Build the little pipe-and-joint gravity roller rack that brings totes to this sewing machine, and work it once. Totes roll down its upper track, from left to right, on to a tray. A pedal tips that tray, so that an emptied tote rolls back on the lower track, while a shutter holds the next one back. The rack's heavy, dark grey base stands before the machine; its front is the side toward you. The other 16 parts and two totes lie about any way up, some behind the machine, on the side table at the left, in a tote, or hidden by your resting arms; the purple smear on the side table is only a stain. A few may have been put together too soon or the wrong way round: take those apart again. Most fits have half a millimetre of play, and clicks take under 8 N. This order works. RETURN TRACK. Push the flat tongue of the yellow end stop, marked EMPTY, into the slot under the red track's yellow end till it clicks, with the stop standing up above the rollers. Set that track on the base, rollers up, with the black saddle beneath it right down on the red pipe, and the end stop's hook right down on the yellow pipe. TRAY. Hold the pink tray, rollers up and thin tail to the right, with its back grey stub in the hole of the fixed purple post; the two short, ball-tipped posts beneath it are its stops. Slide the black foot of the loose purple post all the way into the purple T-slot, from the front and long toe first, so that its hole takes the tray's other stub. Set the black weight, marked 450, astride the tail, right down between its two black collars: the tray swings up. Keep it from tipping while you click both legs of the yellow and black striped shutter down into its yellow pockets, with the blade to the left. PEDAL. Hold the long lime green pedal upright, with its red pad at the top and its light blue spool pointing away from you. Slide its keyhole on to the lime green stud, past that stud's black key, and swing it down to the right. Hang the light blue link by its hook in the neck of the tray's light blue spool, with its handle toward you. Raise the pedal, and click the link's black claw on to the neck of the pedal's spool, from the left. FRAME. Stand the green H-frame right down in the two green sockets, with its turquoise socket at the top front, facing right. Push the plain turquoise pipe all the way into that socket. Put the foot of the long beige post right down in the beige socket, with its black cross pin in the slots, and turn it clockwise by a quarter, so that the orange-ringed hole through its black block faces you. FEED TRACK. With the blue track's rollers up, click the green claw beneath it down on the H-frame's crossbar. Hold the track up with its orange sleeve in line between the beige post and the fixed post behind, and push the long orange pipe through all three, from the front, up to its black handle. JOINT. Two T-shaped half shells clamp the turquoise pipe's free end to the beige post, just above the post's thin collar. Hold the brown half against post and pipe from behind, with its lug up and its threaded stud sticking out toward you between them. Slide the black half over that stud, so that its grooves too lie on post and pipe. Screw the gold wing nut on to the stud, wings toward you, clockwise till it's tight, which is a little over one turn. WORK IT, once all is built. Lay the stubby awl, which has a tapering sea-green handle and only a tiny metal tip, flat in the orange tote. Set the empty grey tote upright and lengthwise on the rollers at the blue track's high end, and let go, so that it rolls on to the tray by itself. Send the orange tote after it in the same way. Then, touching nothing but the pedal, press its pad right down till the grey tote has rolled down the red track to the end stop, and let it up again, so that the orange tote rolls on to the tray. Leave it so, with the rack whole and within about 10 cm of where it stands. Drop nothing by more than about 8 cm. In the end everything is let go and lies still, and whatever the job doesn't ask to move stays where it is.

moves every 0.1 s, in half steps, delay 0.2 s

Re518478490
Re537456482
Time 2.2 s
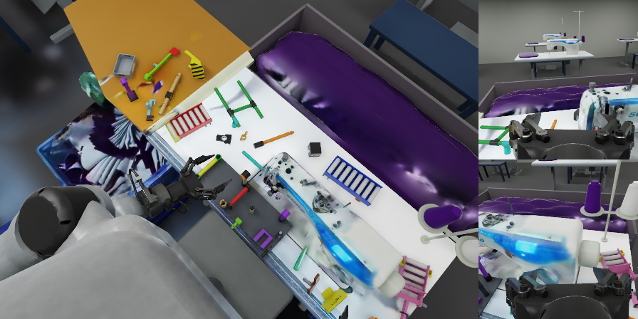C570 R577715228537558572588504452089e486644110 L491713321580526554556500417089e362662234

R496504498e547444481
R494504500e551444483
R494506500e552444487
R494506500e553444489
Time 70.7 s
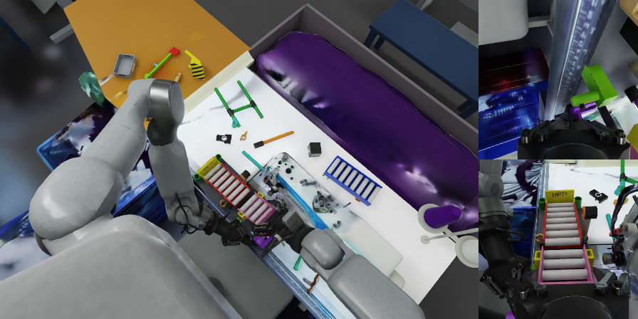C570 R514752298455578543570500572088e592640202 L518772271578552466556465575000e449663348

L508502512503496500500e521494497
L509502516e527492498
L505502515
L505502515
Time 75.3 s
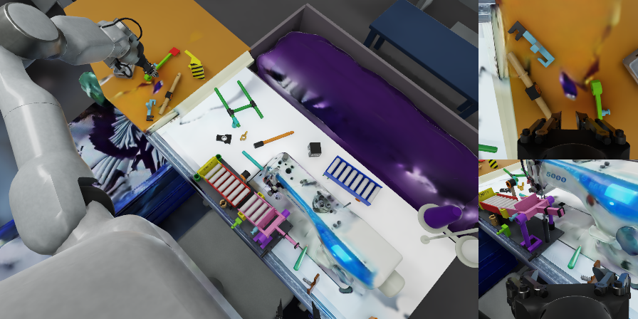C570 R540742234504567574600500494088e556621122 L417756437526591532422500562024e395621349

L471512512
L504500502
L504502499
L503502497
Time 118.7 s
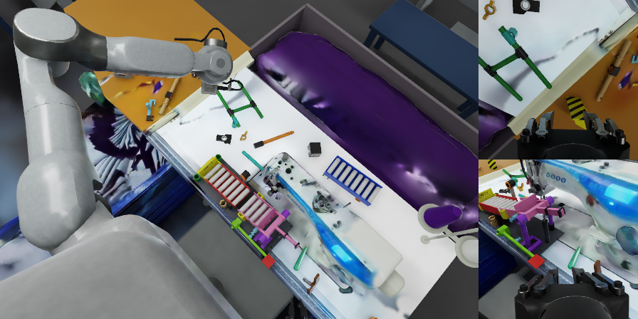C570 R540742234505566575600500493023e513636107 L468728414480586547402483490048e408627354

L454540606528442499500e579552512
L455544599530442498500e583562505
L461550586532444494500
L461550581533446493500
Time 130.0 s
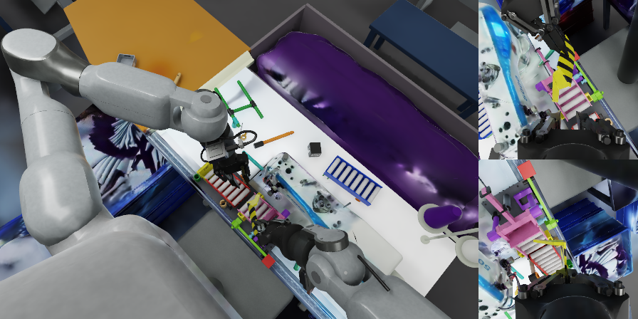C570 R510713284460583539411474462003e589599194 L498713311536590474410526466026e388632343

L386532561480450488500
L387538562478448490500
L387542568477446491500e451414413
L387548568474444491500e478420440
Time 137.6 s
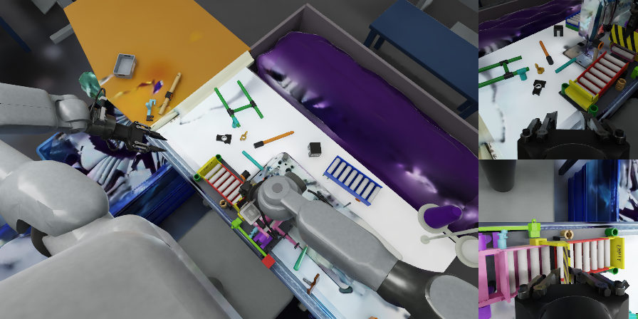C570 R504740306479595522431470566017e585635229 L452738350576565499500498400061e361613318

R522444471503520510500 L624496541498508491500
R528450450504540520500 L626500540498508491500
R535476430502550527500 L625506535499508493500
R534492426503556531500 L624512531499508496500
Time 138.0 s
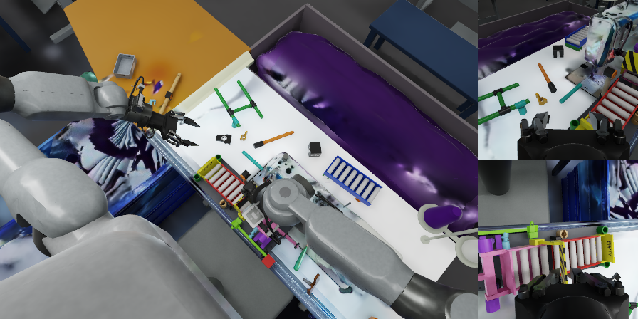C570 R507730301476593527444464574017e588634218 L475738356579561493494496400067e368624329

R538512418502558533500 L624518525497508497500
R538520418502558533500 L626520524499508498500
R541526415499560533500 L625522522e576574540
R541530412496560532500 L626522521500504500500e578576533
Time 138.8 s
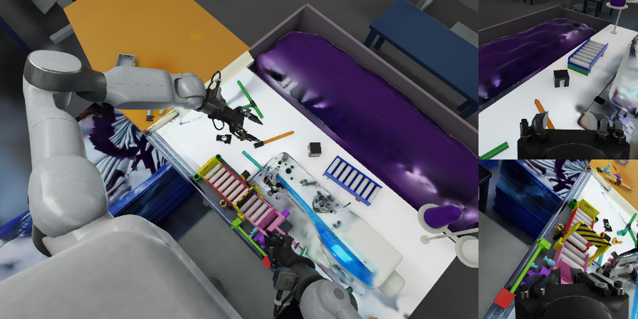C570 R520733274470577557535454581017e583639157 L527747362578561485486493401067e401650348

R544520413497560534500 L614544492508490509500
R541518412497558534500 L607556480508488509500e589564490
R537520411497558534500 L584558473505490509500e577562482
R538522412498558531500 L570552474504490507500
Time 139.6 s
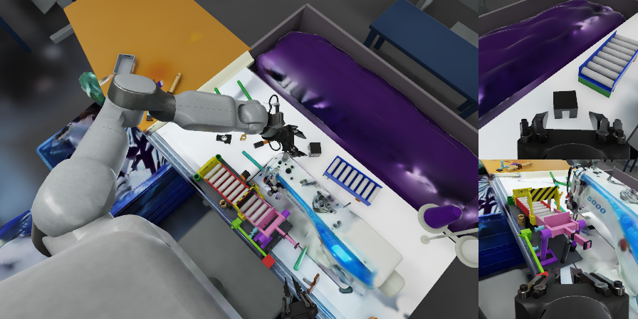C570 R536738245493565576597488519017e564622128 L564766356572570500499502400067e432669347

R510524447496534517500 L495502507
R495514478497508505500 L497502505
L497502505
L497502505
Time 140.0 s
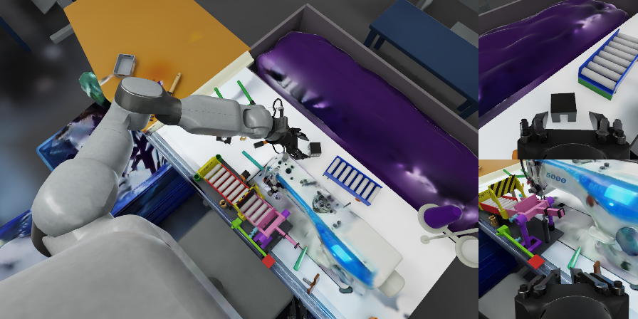C570 R540742234505566575600500494017e562620126 L565767355572570500499502400067e435670346

hold
hold
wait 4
L510510502498498501500
L520522504496494501500
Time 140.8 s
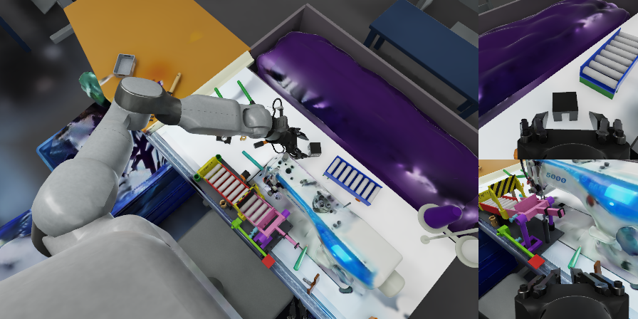C570 R540742234505566575600500494017e562620127 L564767356571570501500502400067e436671345

L530526501496494501500
L530528501
L530524501
L525524502
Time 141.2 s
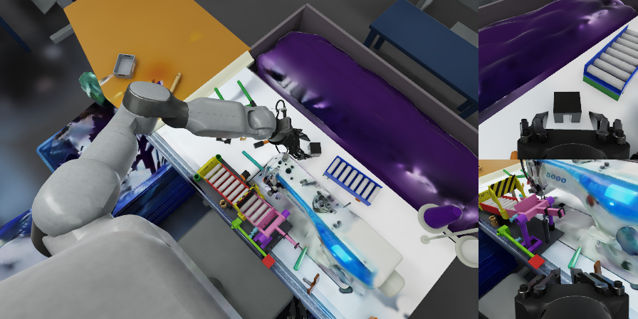C570 R540742234504566575600500494017e562620127 L570772357570571502503500400067e442673343

L520520499
L516516500
L511512498
L507508496
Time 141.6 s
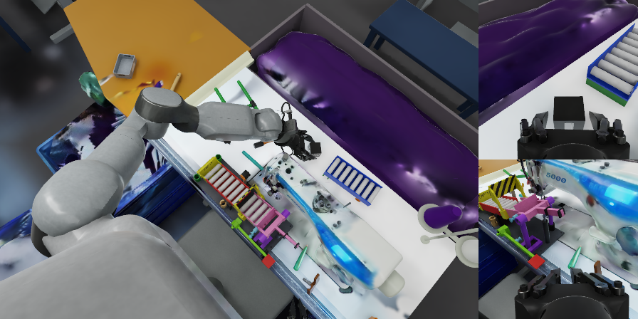C570 R540742234504566575600500494017e562620127 L573776357570571502503500400067e446675342

L505504496
L503500495
L503500495
L503500495
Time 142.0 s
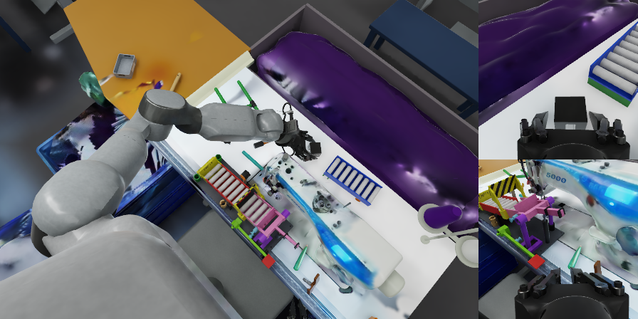C570 R540742234504566575600500494017e562620127 L573777358570571502503500400067e448675341

L503500495
L503500495
hold
hold
L499500498500498500460
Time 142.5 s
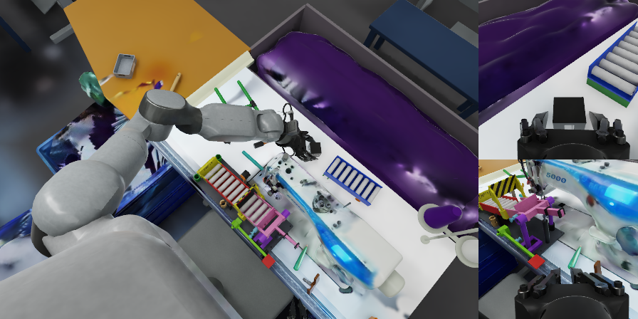C570 R540742234504566575600500494017e562620127 L574777357570571502503500400067e448676341

L500500500500498500460
L500500497500500500460
L498498501500500500460
L500498503500500500460
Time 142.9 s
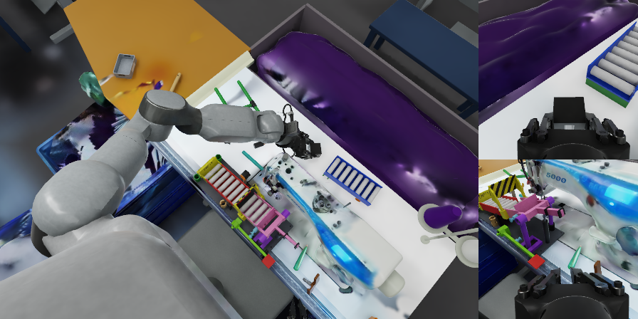C570 R540742234504566575600500494017e562620127 L574777357570571502503500400044e448676341

L498498501500500500460
L498500501
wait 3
L501482502
L501464502
L500424500496504498490
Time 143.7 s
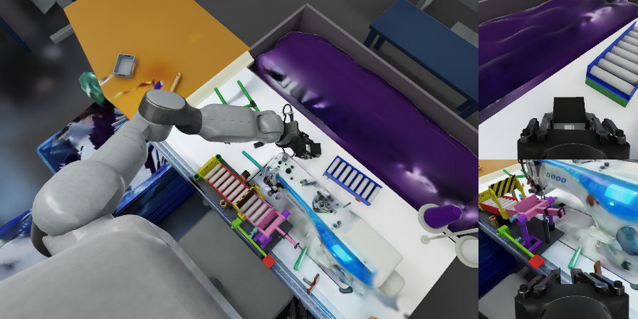C570 R540742234504566575600500494017e562620127 L572776357569572502503500400044e446674342

L499392496490508498490
L492370491489514499490
L487364479486520502490
L489364465487522500490
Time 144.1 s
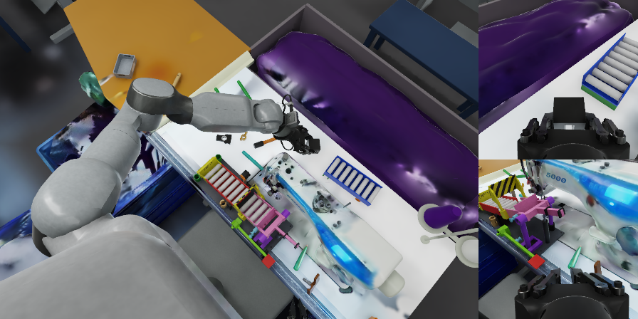C570 R540742234504566575600500494017e562620127 L569761356567574494498494400044e440667347

L492368460490522501490
L493376443493522498490
L496378437496522495490
L495386420500524494490
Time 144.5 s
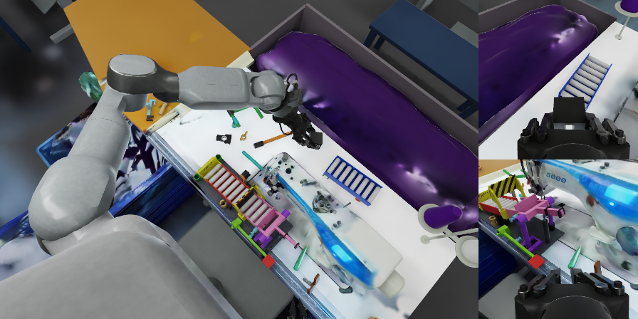C570 R540742234504566575600500494017e562620127 L565736348564574478483486402044e434655353

L498390415503526492490
L494402400507528489490
L490412396510528487490
L482428387512532487490e489454509
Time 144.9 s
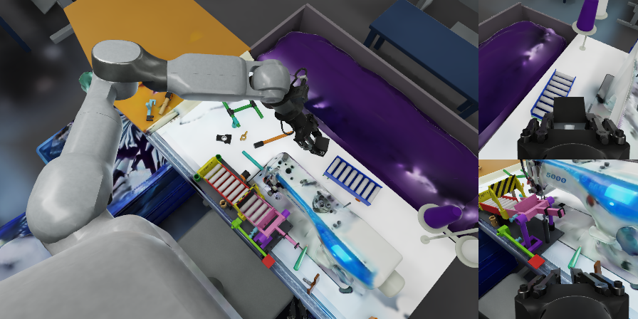C570 R540742234504566575600500494017e562620127 L561714329561572468463489408044e430646355

L478438382512534487490e495452510
L467456378512534492490
L458470378512534495490
L454488376509532498490
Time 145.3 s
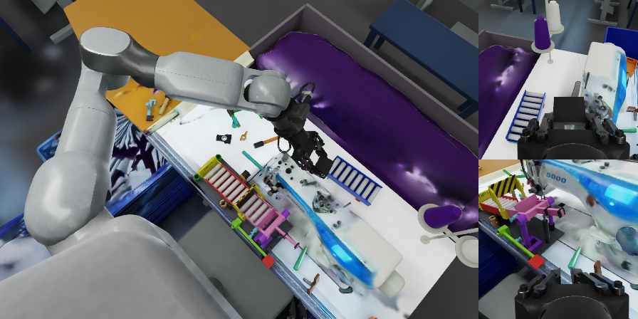C570 R540742234504566575600500494017e562620127 L557705309558571461445499416044e429641357

L451504376507530502490
L454534384505522506490e535488501
L459554393505516506490e543494500
L467582412505508509490
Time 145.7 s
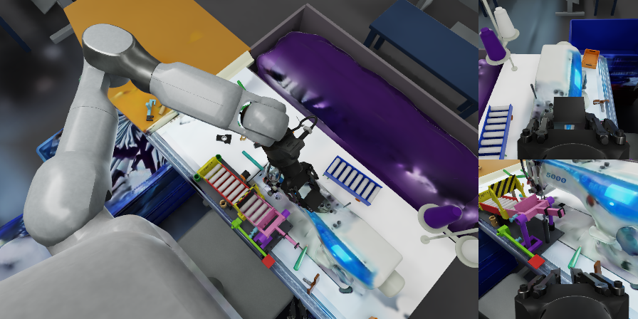C570 R540742234504566575600500494017e562620127 L547707286549575455431502428044e433640357

L477598424502502509490
L488604439501500507490
L497600453501498504490e552532487
L503556476e534508494
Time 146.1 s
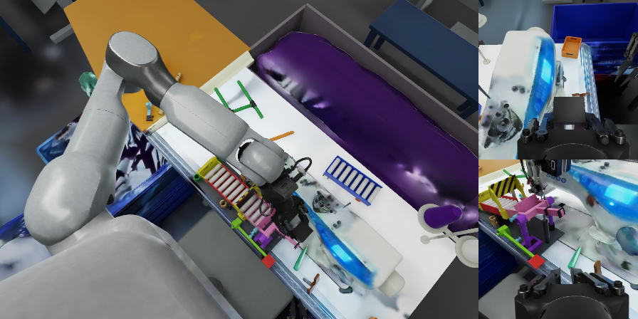C570 R540742234504566575600500494017e562620127 L542726271544579456429501430044e441644356

L499516493
L508494501
L507494499
L506494498
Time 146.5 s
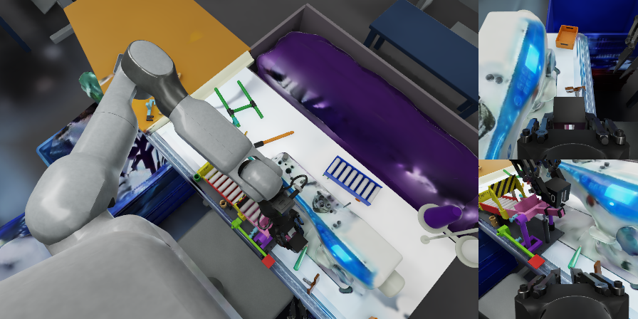C570 R540742234504566575600500494017e562620127 L542734268543579457429500429044e445647354

L506496498
L503496497
hold
hold
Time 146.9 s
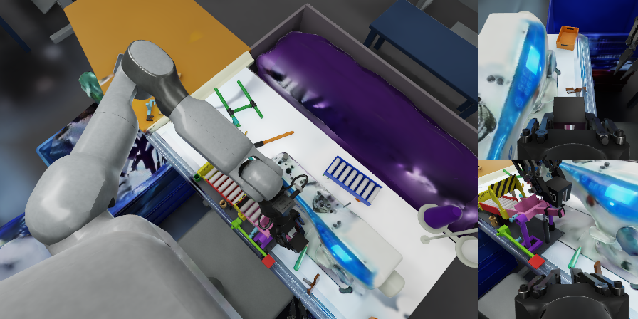C570 R540742234504566575600500494017e562620127 L542733268544579457429501429044e446647354

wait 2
L500506500
L498512501
L497514503e517474504
L494516502e522466505
L495518507
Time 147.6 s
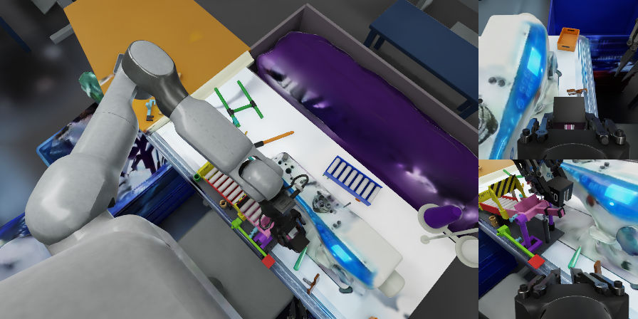C570 R540742234504566575600500494017e562620127 L543734268544578456430500429044e446646354

L494516505
L494516502500500503490e517480501
L496518501e521474500
L498516507
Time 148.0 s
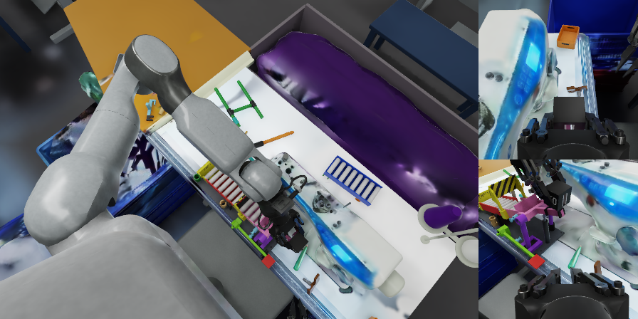C570 R540742234504566575600500494017e562620127 L542736268544578456429500429044e449642355

L497516508
L495518504
L494516502e516482500
L494518502e520478499
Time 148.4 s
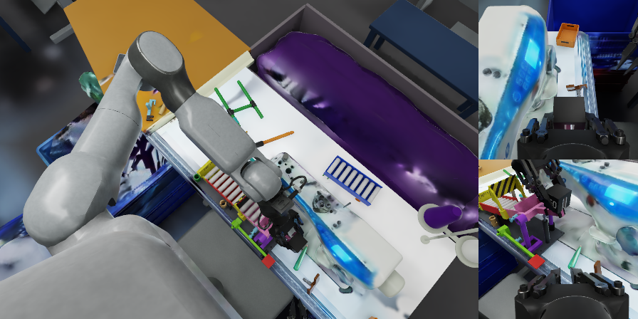C570 R540742234504566575600500494017e562620127 L542738269544579456429500429044e452640355

L495520507
L494518508
L494518505
L494522505
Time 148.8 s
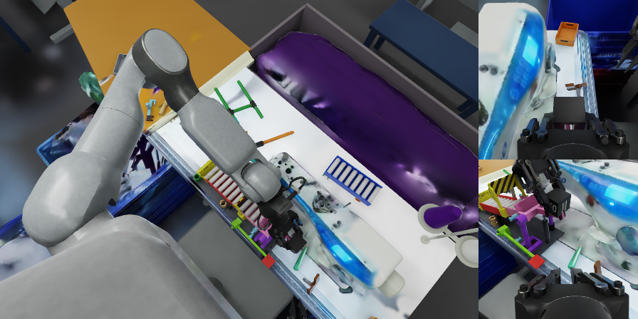C570 R540742234504566575600500494017e562620127 L542740268544578456429500429044e454638354

L494520505e513490497
L492522507e514488498
L492522507
L494520508
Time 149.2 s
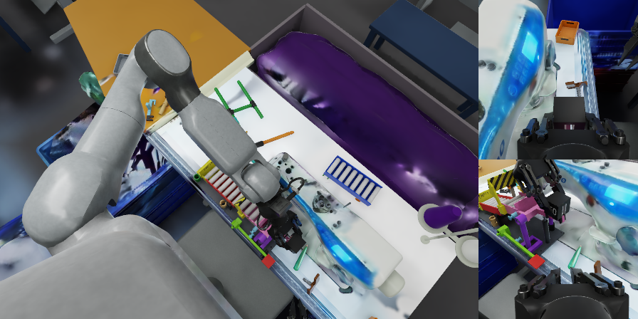C570 R540742234504566575600500494017e562620127 L542742268544578456429500430044e455638354

L494520505
L495522504
L494520502
L493520504
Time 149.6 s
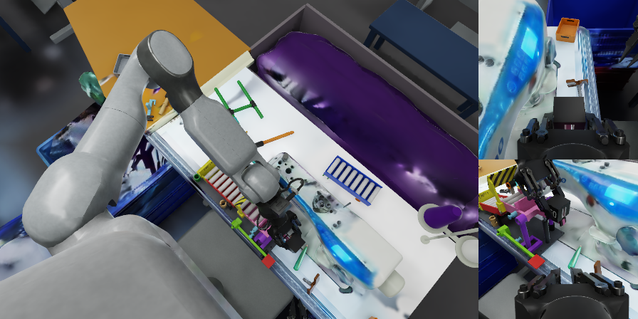C570 R540742234504566575600500494017e562620127 L542745269544578456429500429044e456638354

L491522505
L491520505
L491520505e509498498
L494522505e509500498
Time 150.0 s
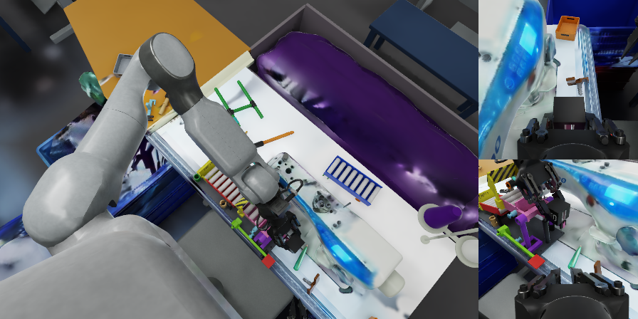C570 R540742234504566575600500494017e562620127 L541747269544579456429500429044e457639354

L495516504
L497516503
L496520501
L493518501
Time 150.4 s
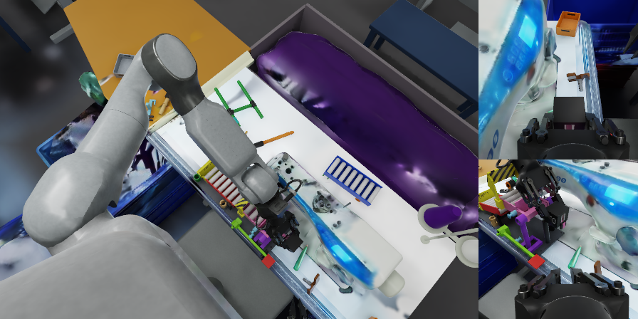C570 R540742234504566575600500494017e562620127 L541750270544579457429500429044e457639353

L493516501
L496518501
L496516501
L494518502
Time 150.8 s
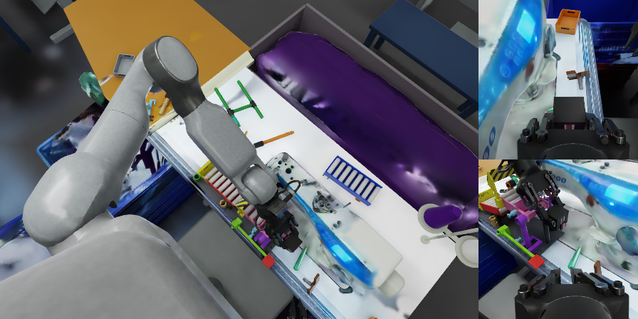C570 R540742234504566575600500494017e562620127 L541752270544579457429500429044e458641353

L494520502
L493518501
L496516501
L497518500
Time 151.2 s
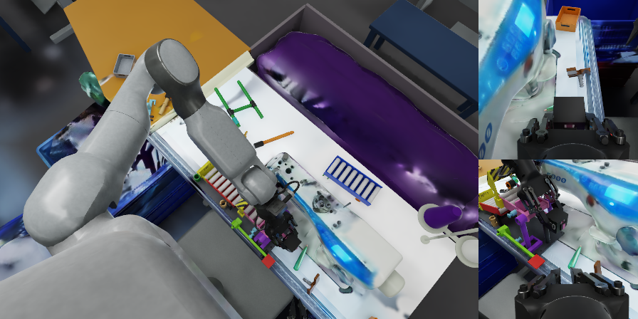C570 R540742234504566575600500494017e562620127 L541754270544579457429500429044e458642353

L496516498
L496510498
L496506498
L496506498
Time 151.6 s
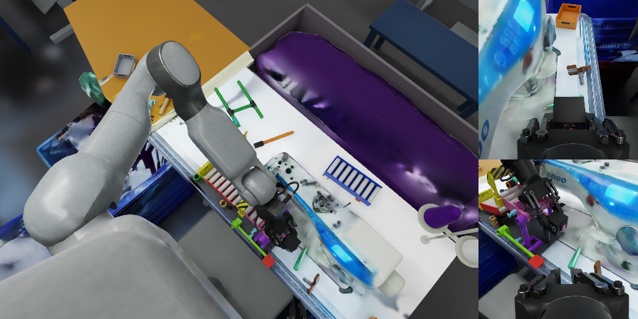C570 R540742234504566575600500494017e562620127 L541756270544579457429500429044e458643352

L496506498
L496506498
L496504498
L497504497
L497504497
L496504498498502501516
L496504498498502501516
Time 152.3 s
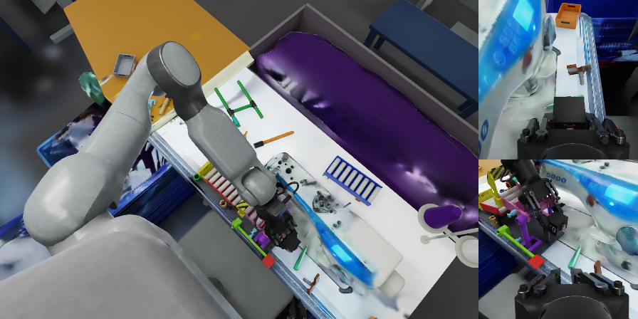C570 R540742234504566575600500494017e562620127 L541756270544579457429500429044e459643352

L497504500500500500513
L497506505
L495504504
L497502503
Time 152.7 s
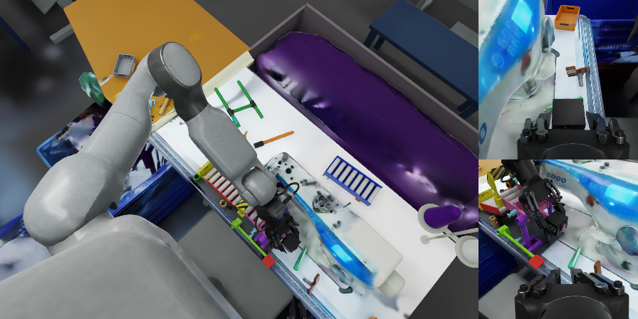C570 R540742234504566575600500494017e562620127 L541756269544578456429500430058e459643352

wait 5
L495490504
L492482507
L483462517
L474446528
